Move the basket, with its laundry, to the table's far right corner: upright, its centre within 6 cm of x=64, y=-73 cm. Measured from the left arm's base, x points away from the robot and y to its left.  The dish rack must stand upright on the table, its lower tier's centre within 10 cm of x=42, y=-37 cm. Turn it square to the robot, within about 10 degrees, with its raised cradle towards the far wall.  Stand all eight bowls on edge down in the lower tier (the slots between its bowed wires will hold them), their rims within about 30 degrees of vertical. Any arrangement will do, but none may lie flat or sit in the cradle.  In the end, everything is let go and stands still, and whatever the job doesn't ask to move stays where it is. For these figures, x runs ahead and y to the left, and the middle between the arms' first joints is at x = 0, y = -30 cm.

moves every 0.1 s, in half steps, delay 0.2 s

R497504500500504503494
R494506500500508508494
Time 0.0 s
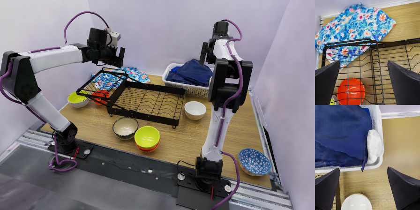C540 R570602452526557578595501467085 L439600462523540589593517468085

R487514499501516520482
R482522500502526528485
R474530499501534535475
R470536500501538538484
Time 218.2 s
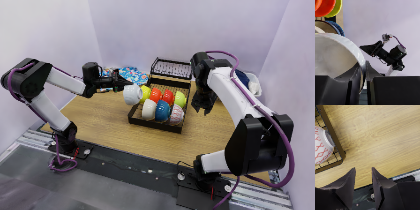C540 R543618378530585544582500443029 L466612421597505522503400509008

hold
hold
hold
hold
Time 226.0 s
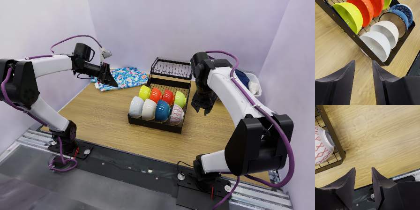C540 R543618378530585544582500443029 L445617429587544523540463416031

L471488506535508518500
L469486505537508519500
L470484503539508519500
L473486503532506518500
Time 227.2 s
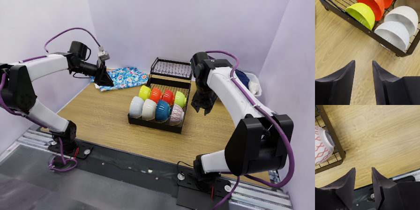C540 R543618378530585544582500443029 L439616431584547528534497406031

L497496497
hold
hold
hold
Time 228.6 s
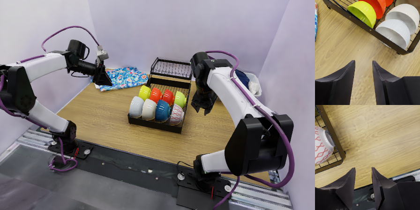C540 R543618378530585544582500443029 L438615431582548530534499406031

done
